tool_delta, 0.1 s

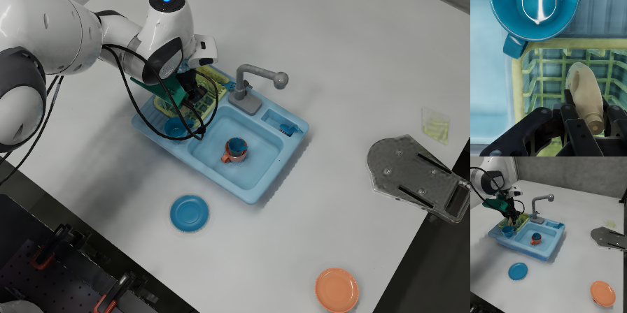R -127 953 590, -1 100 -2, -82 0 58, 25. Camera 1066, 0 91 41, 100 0 0

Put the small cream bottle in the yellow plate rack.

R490501516499498501476
